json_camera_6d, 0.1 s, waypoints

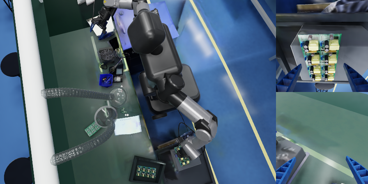R -373 -503 1363, -56 70 44, -72 -68 15, 102. L 359 496 1246, 9 46 88, 94 -33 7, 85. Camera 1385, 0 -23 -97
{"right": {"position": [-0.373, -0.503, 1.363], "rotation": [-0.404, 0.235, -0.884, -0.721, -0.677, 0.149], "gripper": 0.102}, "left": {"position": [0.359, 0.496, 1.246], "rotation": [-0.322, -0.825, 0.464, 0.942, -0.327, 0.074], "gripper": 0.085}}

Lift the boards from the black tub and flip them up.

{"right": {"position": [-0.373, -0.503, 1.363], "rotation": [-0.404, 0.235, -0.884, -0.721, -0.677, 0.149], "gripper": 0.102}, "left": {"position": [0.359, 0.499, 1.254], "rotation": [-0.323, -0.825, 0.464, 0.942, -0.327, 0.074], "gripper": 0.086}}
